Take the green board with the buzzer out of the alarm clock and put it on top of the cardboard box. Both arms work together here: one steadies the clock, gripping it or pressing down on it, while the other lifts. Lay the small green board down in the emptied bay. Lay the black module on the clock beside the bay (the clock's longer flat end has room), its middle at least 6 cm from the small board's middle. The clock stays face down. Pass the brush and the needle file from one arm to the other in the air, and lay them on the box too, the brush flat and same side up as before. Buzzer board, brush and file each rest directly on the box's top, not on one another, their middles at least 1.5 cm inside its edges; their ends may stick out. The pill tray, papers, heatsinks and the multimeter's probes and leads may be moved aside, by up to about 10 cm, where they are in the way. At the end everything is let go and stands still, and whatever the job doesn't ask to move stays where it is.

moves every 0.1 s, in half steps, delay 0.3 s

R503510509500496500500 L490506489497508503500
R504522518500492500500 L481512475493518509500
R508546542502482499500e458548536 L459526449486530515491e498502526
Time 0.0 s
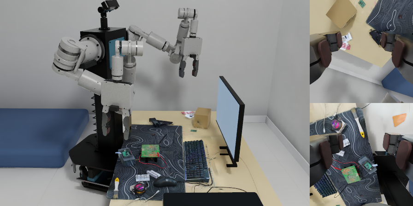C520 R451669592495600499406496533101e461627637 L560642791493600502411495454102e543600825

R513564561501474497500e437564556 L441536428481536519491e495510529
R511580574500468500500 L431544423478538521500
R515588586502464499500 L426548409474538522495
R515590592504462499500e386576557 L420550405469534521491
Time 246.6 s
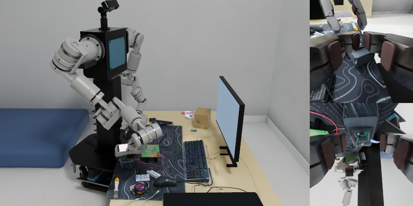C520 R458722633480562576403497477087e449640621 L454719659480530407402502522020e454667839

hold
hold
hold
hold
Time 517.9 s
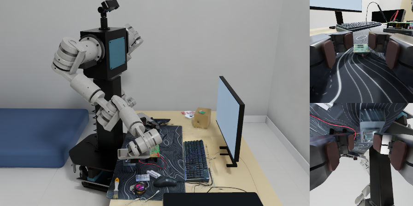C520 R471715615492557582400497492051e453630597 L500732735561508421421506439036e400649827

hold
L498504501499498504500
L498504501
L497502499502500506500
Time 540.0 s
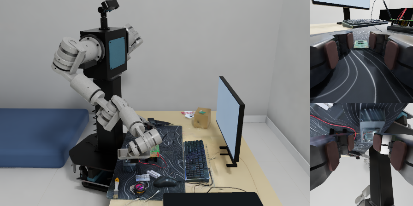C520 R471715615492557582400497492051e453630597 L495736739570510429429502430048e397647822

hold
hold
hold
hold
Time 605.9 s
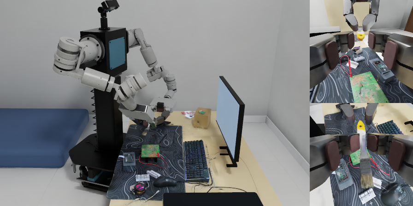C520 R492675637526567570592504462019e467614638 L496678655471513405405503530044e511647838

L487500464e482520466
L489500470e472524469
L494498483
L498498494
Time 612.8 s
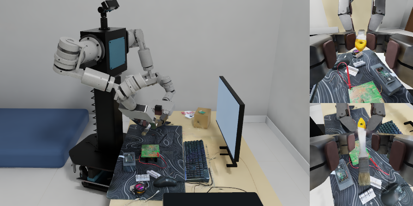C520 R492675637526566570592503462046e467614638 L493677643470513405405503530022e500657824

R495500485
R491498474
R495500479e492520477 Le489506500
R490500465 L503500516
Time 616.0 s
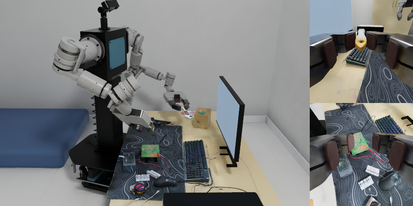C520 R488675622527567570592503461050e463623622 L549689741523506403403502477022e456648876

L545520603503482501500
L546518602503482501500
L547516604503480501500
L545518603503480501500
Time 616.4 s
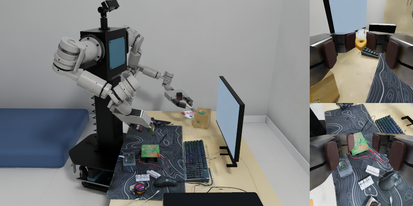C520 R488675622527567570592503461050e463623622 L560692762537507407407502463022e450646877

L545518603503482501500
L546518602502482499500
L545518603502480499500
L543514599503482501500
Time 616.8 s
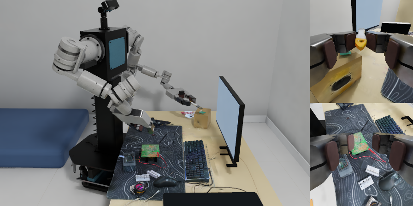C520 R488675622527567570592503461050e463623622 L570695783549509413413501451022e447645878

L541514594503484501500
L530512568502488499500
L517508543502492499500
L505504520
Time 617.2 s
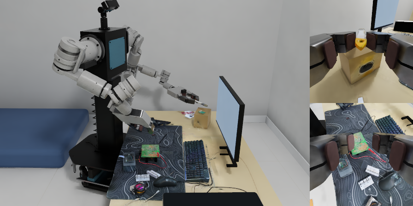C520 R488675622527567570592503461050e463623622 L581699804561510421421502439022e447645878

L496502508
L494502502
L494504500
L494502500
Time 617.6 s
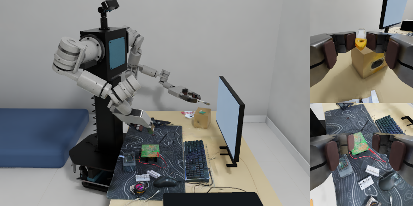C520 R488675622527567570592503461050e463623622 L585699811564510424424502435022e448645878

L494502502
L496502501
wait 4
L509506488501500502500
L517510477503500503500
L524514464506500504500
L527518457506500506500
L522516465504500505500
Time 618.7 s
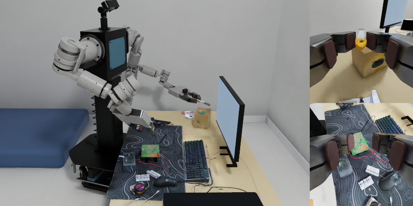C520 R488675622527567570592503461050e463623622 L586700811565511425424502435022e448645878

L515512476503502503500
L508514487506500504500
L504514494506500504500
L499516496e502502499
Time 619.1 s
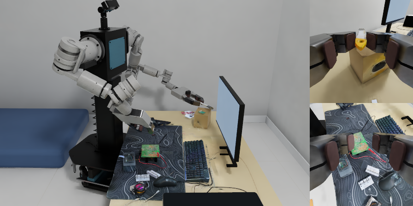C520 R488675622527567570592503461050e463623622 L590704804564516425424502435022e450645878

L501516497503500503500e502504495
L502508499
hold
hold
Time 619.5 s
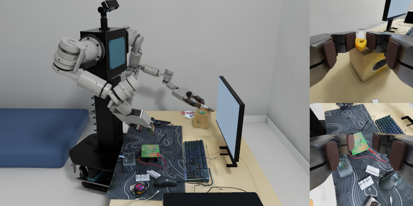C520 R488675622527567570592503461050e463623622 L591707803564521426424502435022e451644879

hold
L498500501
L494502500
L494502500
L492502501
L496500501500500500513
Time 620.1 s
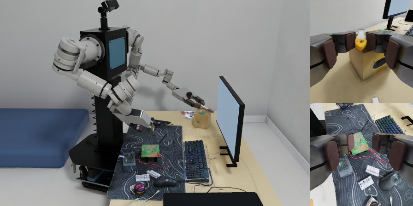C520 R488675622527567570592503461050e463623622 L591708802564522426424502435022e451645879

L498500501500500500513
L498500501500500500512
L498500501500500500507
hold
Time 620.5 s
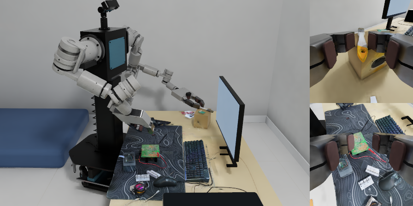C520 R488675622527567570592503461050e463623622 L590708802564522426424502435033e450645879

L499500503
hold
hold
hold
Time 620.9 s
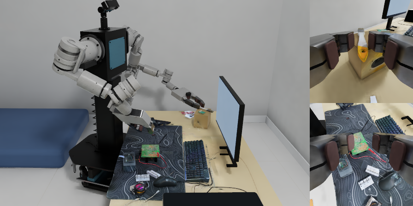C520 R488675622527567570592503461050e463623622 L590708803564522426424502435042e450645879

hold
hold
hold
hold
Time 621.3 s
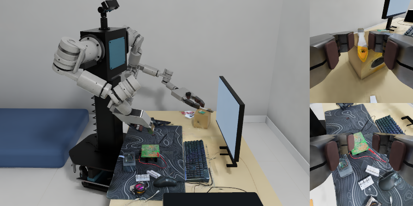C520 R488675622527567570592503461050e463623622 L590708803564522426424502435043e450645879

hold
hold
hold
hold
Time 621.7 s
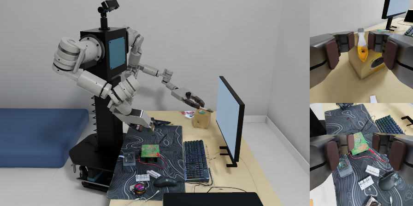C520 R488675622527567570592503461050e463623622 L590708803564522426424502435042e450645879

hold
hold
hold
hold
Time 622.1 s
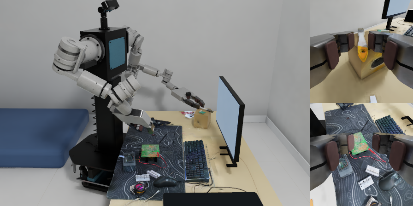C520 R488675622527567570592503461050e463623622 L590708803564522426424502435043e450645879

hold
hold
hold
hold
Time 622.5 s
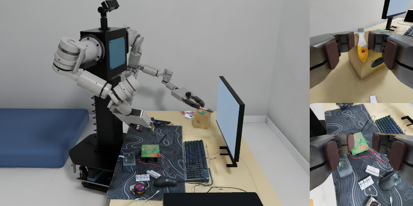C520 R488675622527567570592503461050e463623622 L590708803564522426424502435042e450645879

hold
hold
hold
hold
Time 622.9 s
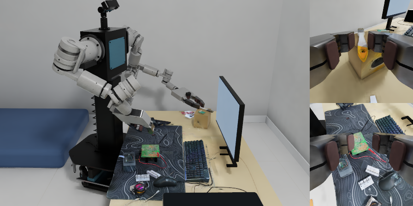C520 R488675622527567570592503461050e463623622 L590708803564522426424502435042e450645879

hold
hold
hold
hold
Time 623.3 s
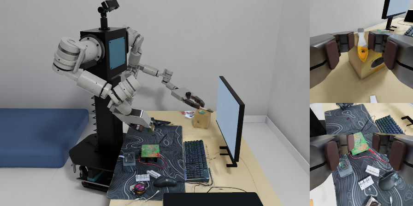C520 R488675622527567570592503461050e463623622 L590708803564522426424502435042e450645879

hold
hold
hold
hold
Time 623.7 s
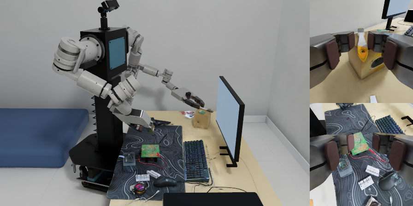C520 R488675622527567570592503461050e463623622 L590708803564522426424502435042e450645879

hold
hold
hold
hold
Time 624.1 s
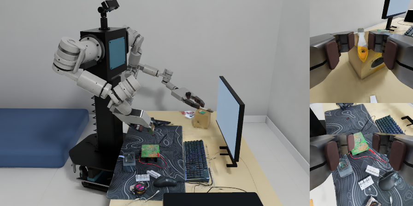C520 R488675622527567570592503461050e463623622 L590708803564522426424502435043e450645879

hold
hold
hold
hold
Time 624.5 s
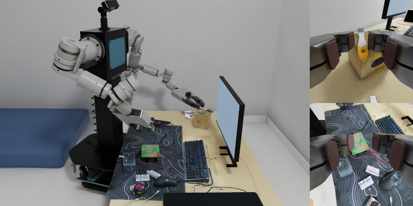C520 R488675622527567570592503461050e463623622 L590708803564522426424502435042e450645879

hold
hold
hold
hold
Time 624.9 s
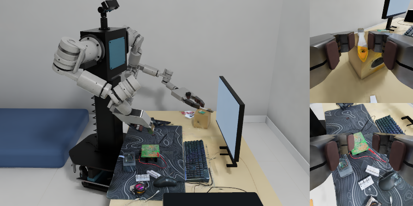C520 R488675622527567570592503461050e463623622 L590708803564522426424502435042e450645879

hold
hold
hold
hold
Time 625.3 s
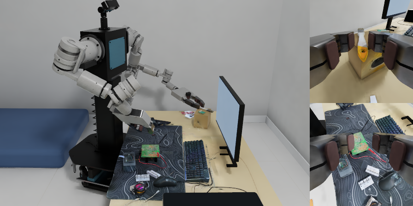C520 R488675622527567570592503461050e463623622 L590708803564522426424502435042e450645879

hold
hold
hold
hold
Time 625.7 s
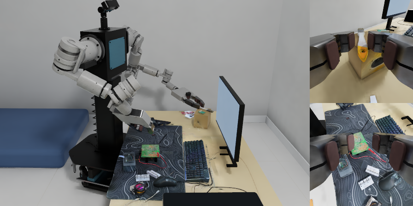C520 R488675622527567570592503461050e463623622 L590708803564522426424502435042e450645879

hold
hold
hold
L498486501
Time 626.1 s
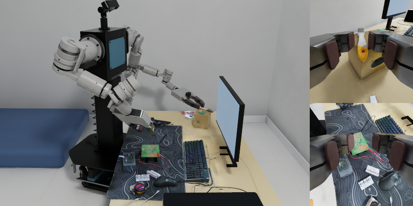C520 R488675622527567570592503461050e463623622 L590708803564522426424502435043e450644879

L497472503
L483468519
L473470531499500498500
L453478553497500497500e459494497
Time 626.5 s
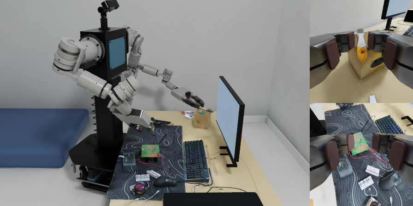C520 R488675622527567570592503461050e463623622 L589707803563522426424502435042e448644880

L437484573497500497505
L429494563497498497506
L423498540
L413506492497498499500
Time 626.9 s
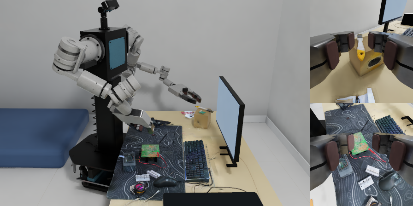C520 R488675622527567570592503461050e463623622 L582700811563519425423502436044e441641881

L405512459e410510449
L400520431e404514432
L403520415497498499500
L404520407
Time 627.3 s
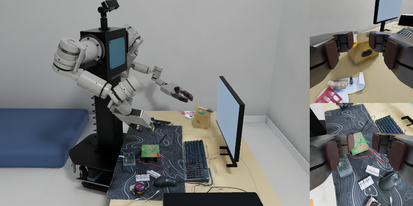C520 R488675622527567570592503461050e463623622 L565700815565517426424503435047e428640877

L404522408
L404522408498498501500
L403522409e424492404
L404520408e430492397
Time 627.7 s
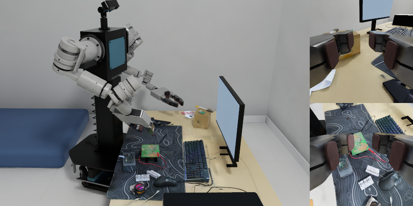C520 R488675622527567570592503461050e463623622 L545704797565516426425503434047e409641863

L407520410497496499500
L407520410
L406522408
L413524414496498501500
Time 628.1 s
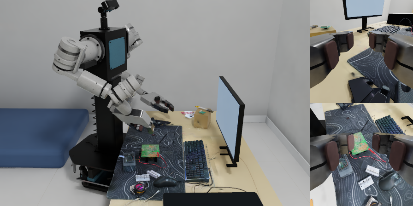C520 R488675622527567570592503461050e463623622 L525709778566515426425503434047e394639845

L419524420e472478461
L437526435e485486486
L449530450
L460536457498498501500
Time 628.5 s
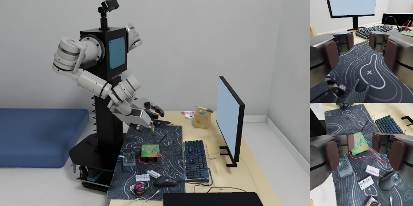C520 R488675622527567570592503461050e463623622 L506713760567514427426503433047e385634830

L466538457
L471542459497498499500e518522496
L472544461e523528500
L476538468
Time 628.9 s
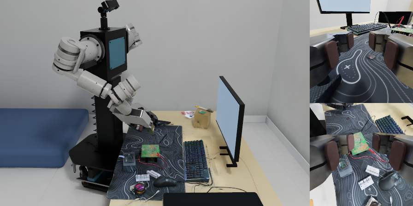C520 R488675622527567570592503461050e463623622 L496720749567514427427502432047e384634825

L484528474498498501500
L493514486
L499504496
hold
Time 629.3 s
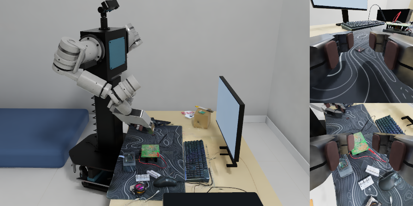C520 R488675622527567570592503461050e463623622 L490729742568512428427502432047e387638823

hold
hold
hold
hold
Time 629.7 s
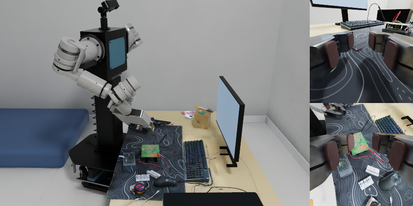C520 R488675622527567570592503461050e463623622 L489730740568512428427501431047e388639822

hold
hold
hold
hold
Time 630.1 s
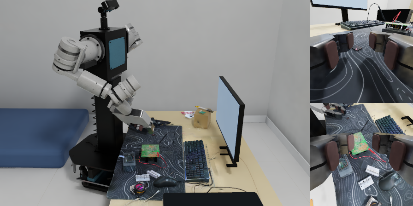C520 R488675622527567570592503461050e463623622 L489730740568512428427501431047e388639822

hold
hold
hold
hold
